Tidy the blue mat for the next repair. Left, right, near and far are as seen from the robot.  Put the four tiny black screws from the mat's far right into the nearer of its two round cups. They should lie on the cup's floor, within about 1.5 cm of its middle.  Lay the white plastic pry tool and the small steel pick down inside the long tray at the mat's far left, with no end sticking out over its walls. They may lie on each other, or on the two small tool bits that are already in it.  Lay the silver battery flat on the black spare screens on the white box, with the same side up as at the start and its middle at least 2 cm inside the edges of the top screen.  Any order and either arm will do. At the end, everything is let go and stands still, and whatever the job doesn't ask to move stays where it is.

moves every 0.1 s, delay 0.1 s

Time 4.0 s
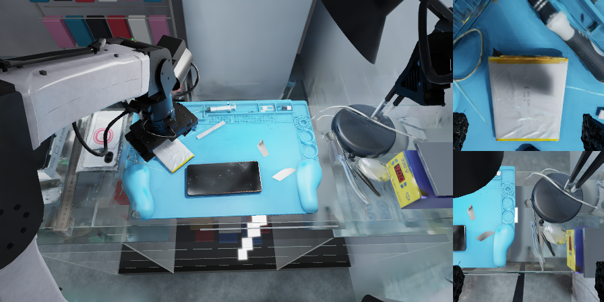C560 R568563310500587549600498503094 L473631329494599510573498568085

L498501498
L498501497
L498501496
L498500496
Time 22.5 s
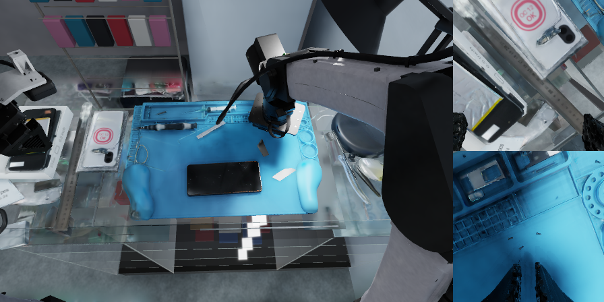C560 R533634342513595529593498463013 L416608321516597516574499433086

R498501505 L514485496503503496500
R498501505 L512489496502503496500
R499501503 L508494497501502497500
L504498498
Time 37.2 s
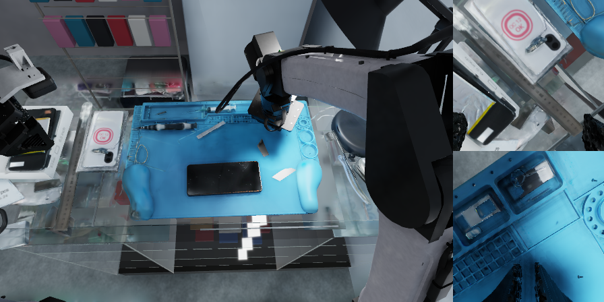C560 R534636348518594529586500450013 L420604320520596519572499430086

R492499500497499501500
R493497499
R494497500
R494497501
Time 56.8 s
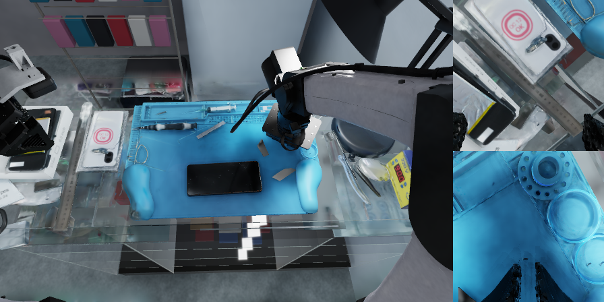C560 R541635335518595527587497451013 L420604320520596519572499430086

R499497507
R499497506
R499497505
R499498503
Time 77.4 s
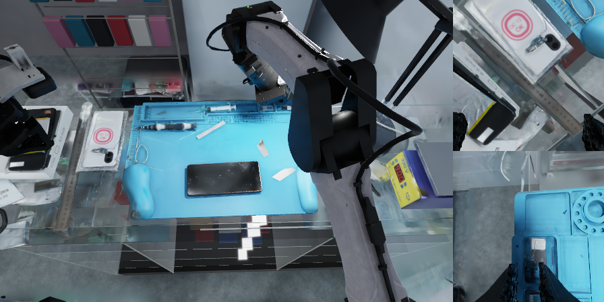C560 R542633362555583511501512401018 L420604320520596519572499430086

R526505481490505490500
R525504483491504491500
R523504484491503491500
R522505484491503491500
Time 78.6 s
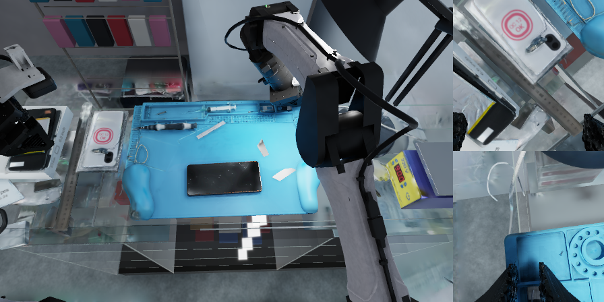C560 R550635362556583502492508401018 L420604320520596519572499430086

R512504484492501492500
R512504484492501492500
R511504486493500492500
R509503488494500494500
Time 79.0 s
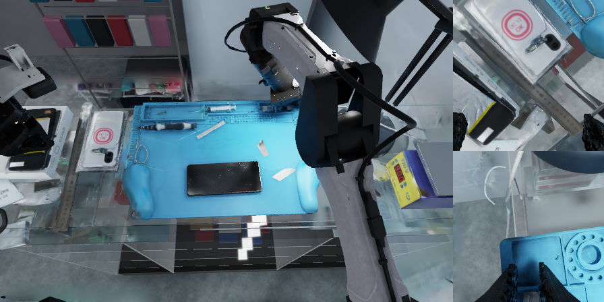C560 R551635360559581500492506401018 L420604320520596519572499430086

R506502491496500496500
R503500495497500498500
R501500498
hold
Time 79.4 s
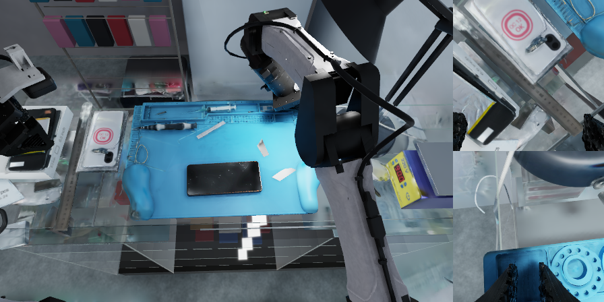C560 R553636357562578496492501400018 L420604320520596519572499430086

R498498502
R498497504
R498497504
R498497503
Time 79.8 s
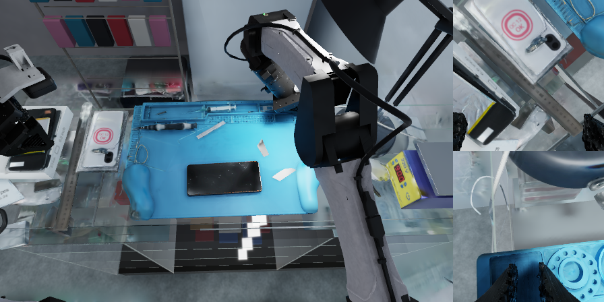C560 R554636357563578495492500400018 L420604320520596519572499430086

R499498502
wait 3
R499501501
R499503501
R499504500
R499505500
R499506500
R499507500499500500500
R499507500
R499506500
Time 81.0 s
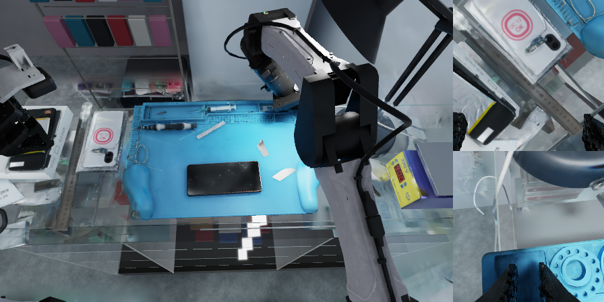C560 R553636358563578496492501400018 L420604320520596519572499430086

R499505499
R499504499
R499503499
R499503499
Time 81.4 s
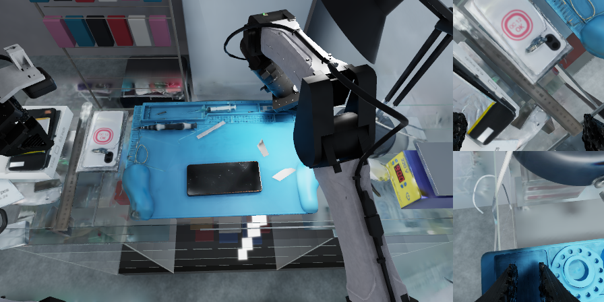C560 R553637358563578496492501400018 L420604320520596519572499430086

R499502499
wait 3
R500501500
R500502499
R500503498
R500503498
R500503497499500500500
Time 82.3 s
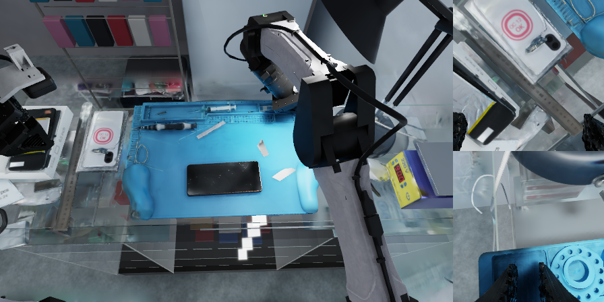C560 R554637357563578495492500400018 L420604320520596519572499430086

R499501498
R500501498
hold
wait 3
R499501498
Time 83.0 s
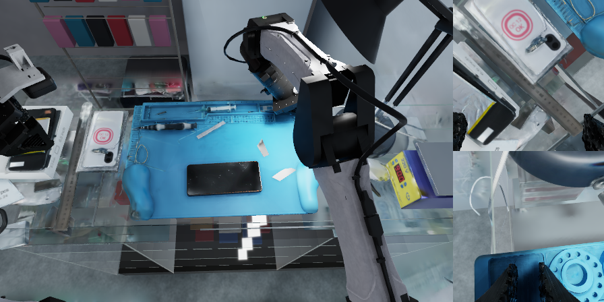C560 R554638357564577495493500400018 L420604320520596519572499430086

R498501498
R497501498
R497501498
R497501499500501503495
R498502499500501503495
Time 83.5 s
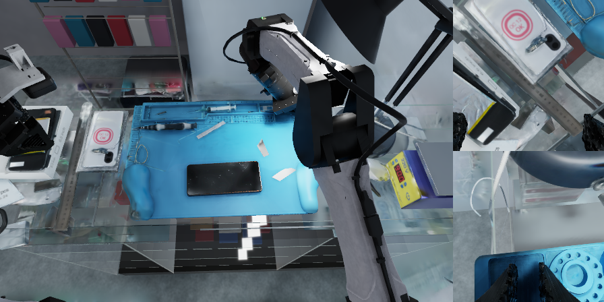C560 R554638357565576495493500400018 L420604320520596519572499430086

R498502500500501503495
R497502500500501503495
R497502500500501503495
R497502501
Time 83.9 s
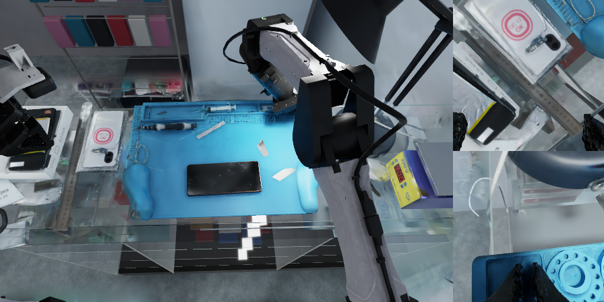C560 R554638357565576495493499400009 L420604320520596519572499430086

R498502501
R499501502
R499501501
R499501501
R499501501
R499501501
hold
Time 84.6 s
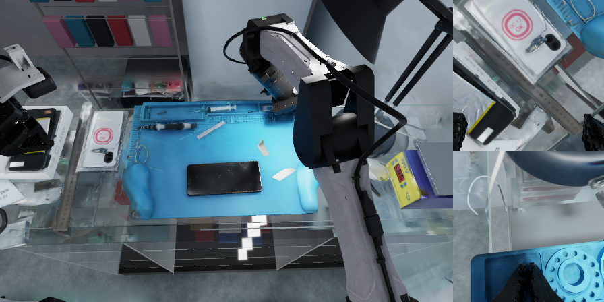C560 R554638356564577494492499400006 L420604320520596519572499430086

R499501501
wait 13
R501500501
R502499501
R503500501
R503500501
R504500501
R503500501
R503500501
R503500501
R503500501
R503500501
R503500501
R503500501
R503499501501501500505
R503497501501501500505
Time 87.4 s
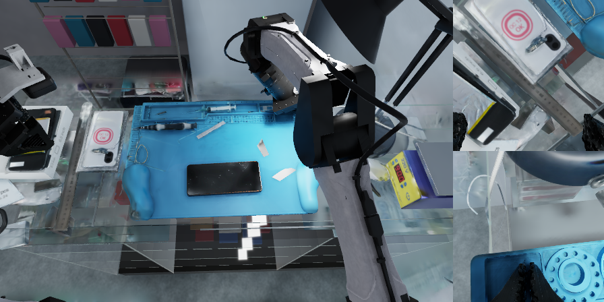C560 R554638356563577494492499400007 L420604320520596519572499430086

R503496501
R503495501
R503496501
R503496500
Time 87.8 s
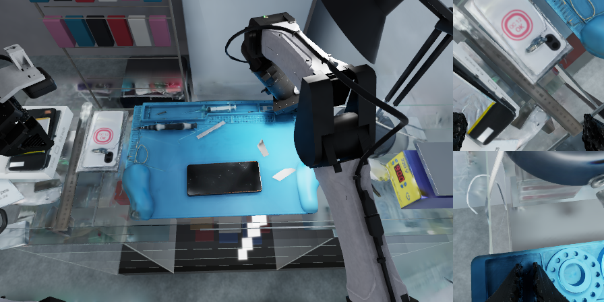C560 R554638357562578494491499400010 L420604320520596519572499430086

R503497500
R503498500
R503500500
R503501500
R503501500
R503501500
R503501500
R503501500
R503501500
R503501500
R503501500
R503501500
R503501500500500499495
R503501500500500499495
R503501498499500499495
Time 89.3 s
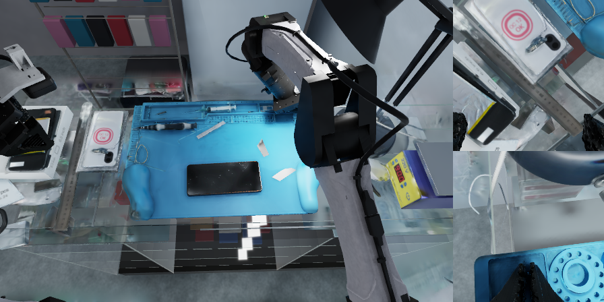C560 R554638357562578495491500400004 L420604320520596519572499430086

R502501496
R502501495
R502501495
R502501495498500499508
R502501495
R502501495
R502501495
R502501495
R502501495
R503501495
R502501495
R501498498499500499514
R500495501501500499510
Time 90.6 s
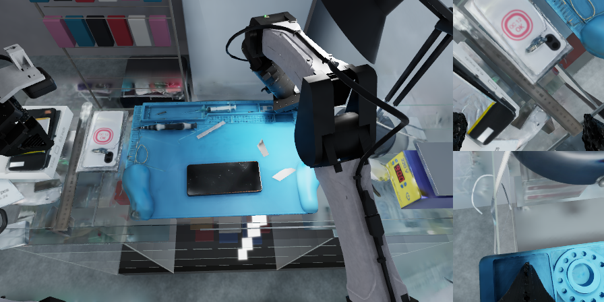C560 R554638358562578495491501400003 L420604320520596519572499430086

R501494501501500499505
R502493500
R505493499500501498500
R507494498
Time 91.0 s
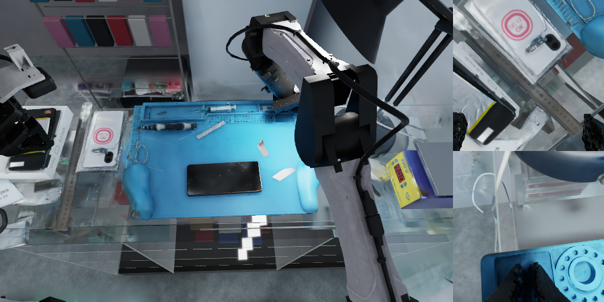C560 R554638358561579496491502400011 L420604320520596519572499430086

R508494498
R509495497499501497500
R509495497499501497500
R509495497499501497500
R509495497499501497500
R509495497499501497500
R508495497499501497500
R508495497499501497500
R508495497499501497500
R508495497499501497500
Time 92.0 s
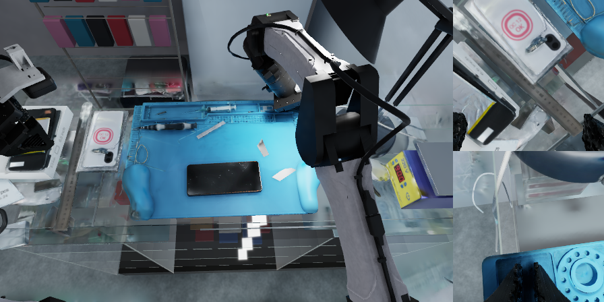C560 R554638358561579496490502401011 L420604320520596519572499430086

R507495497499501497500
R506495497499500497500
R503495497499500497500
R502495497498499497500
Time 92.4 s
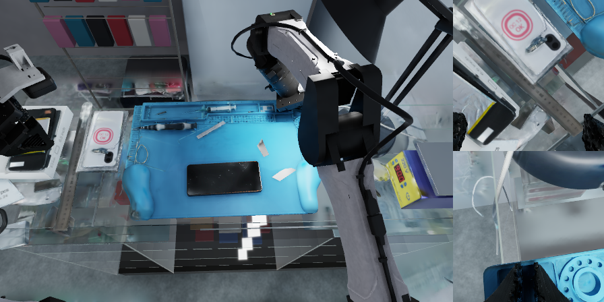C560 R556638359561579495488502401011 L420604320520596519572499430086

R501495497498499497500
R501495497498499497500
R501496497499499497500
R502498498499499497500
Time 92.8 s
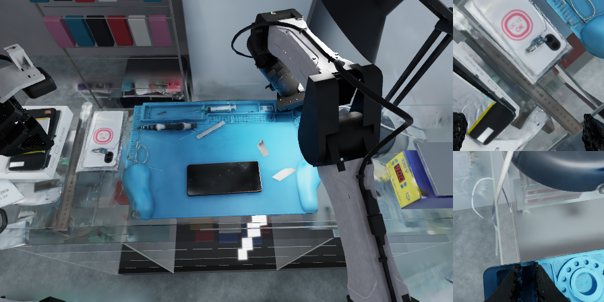C560 R556637358561579494488502401011 L420604320520596519572499430086

R502499498
R502500498
hold
hold
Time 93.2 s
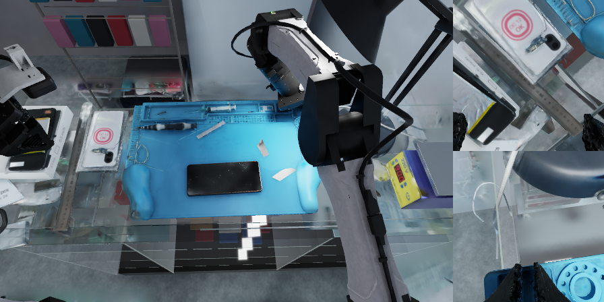C560 R557637358563578494488502401011 L420604320520596519572499430086

R500501498
hold
hold
hold
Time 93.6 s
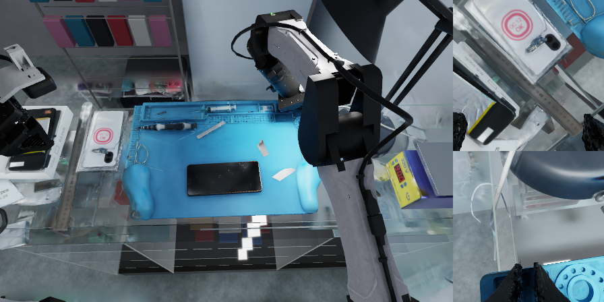C560 R557637358563577494489501401011 L420604320520596519572499430086

hold
R499499501
R497499502
R496499502
R495499502501499501500
R494499503
R494499503
R495499503
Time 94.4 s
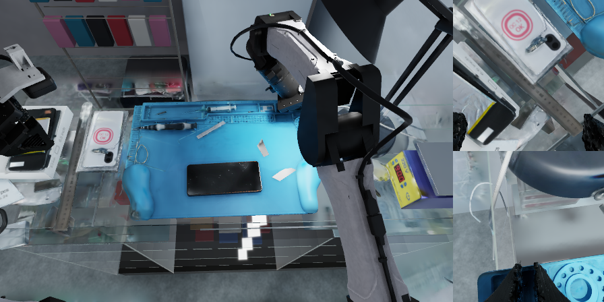C560 R557637357563577494489501401011 L420604320520596519572499430086

R496499503
R497499503
R497499503
R497499503
R497499502
R498501501
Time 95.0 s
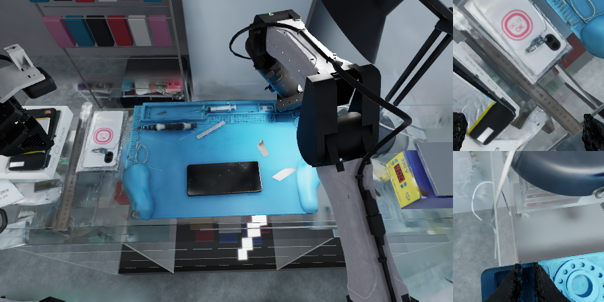C560 R556637358563577495489502401011 L420604320520596519572499430086

R499502499
R499502499
R499502499
R499502499
R499502500
R500502500
R500502500
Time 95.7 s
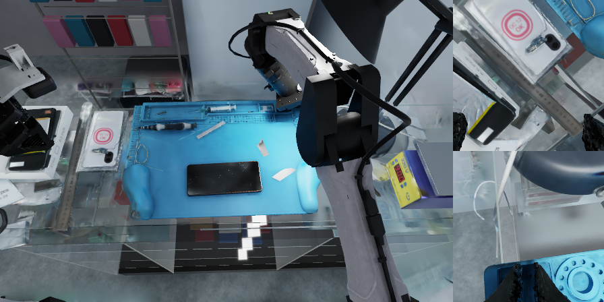C560 R556636358563578495490502401011 L420604320520596519572499430086

R500502499
R500502499
R500502499
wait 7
R500502499
R500503499
R500503500500500500500
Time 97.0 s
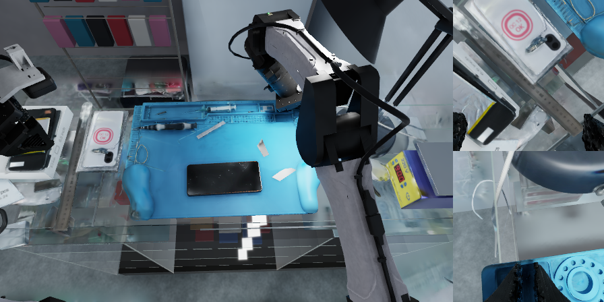C560 R556637358563578494489501401011 L420604320520596519572499430086

R499502501
R499501502
R499502502501500500500
R499501503
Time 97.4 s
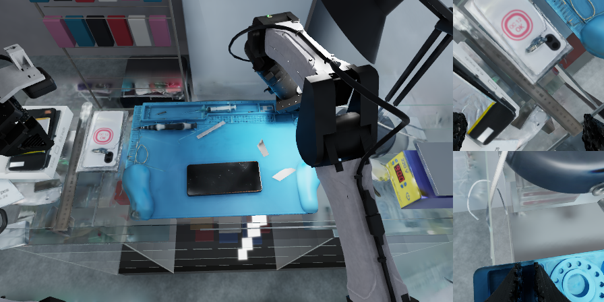C560 R556638357563577493489500401011 L420604320520596519572499430086

R499500504
R499500504
R499500504
R499500504
R499500504
R499500504
R499500504
R499500503
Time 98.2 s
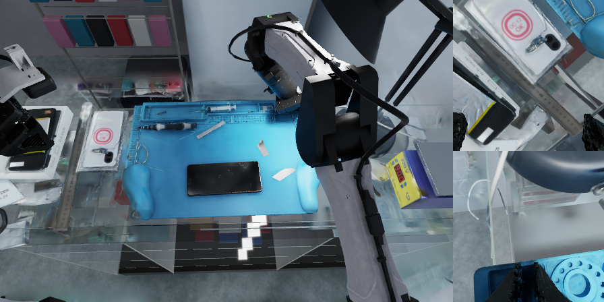C560 R556638357563577493489500401011 L420604320520596519572499430086

hold
hold
hold
R500501500500499500495
R500501500500500500495
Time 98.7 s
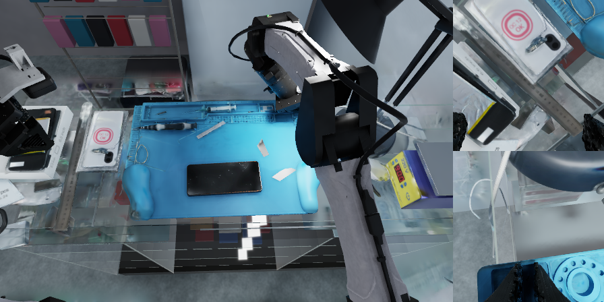C560 R556638358563577494489501401009 L420604320520596519572499430086

R500501499499500500495
R500501498
R500501498
R500501497
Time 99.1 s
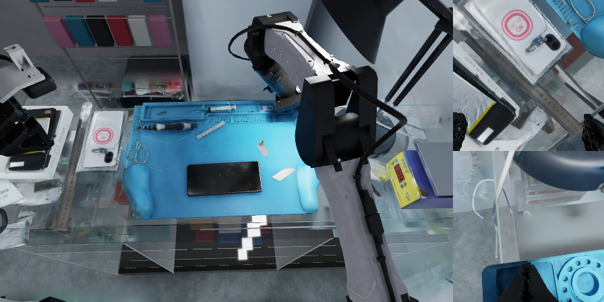C560 R556638358563577495490502401003 L420604320520596519572499430086

R500501497
R500501497498500500508
R500501497
R500501497
R500501497
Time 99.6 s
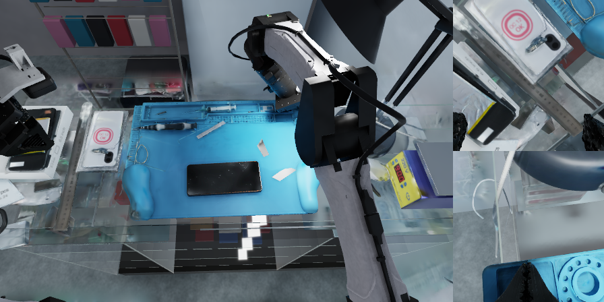C560 R556638358563577495490502401003 L420604320520596519572499430086

R500501497
R500501498
hold
hold
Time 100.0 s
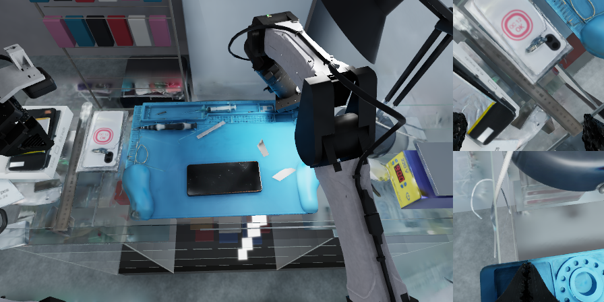C560 R556638358563577494490501401003 L420604320520596519572499430086

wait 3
R499498500501500500500
R499495500
R497492500502499500500
R495489500
R490486500503497501500
R486483500503496501500
R475481502506494502500
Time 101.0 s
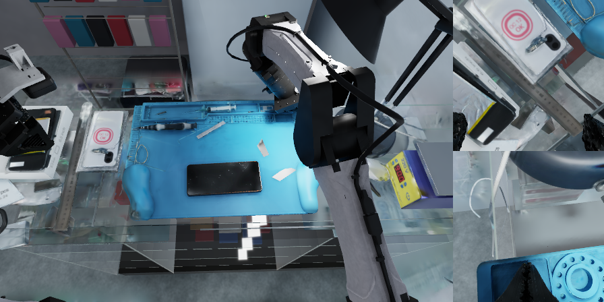C560 R555638357564577494491500400003 L420604320520596519572499430086

R465479504508493503500
R457477509513489506500
R450477514518486510500
R445476507519481513500
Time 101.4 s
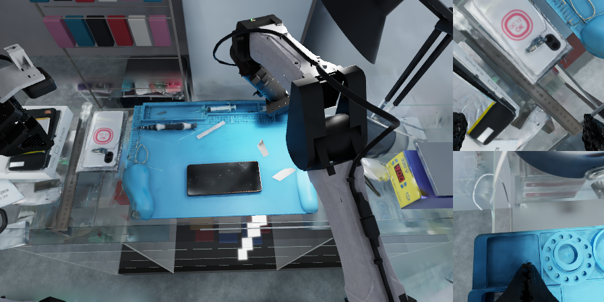C560 R549636356566575499498500400003 L420604320520596519572499430086

R443475503518476515500
R461468502517474513500
R476460508518474512500
R486461512518473510500
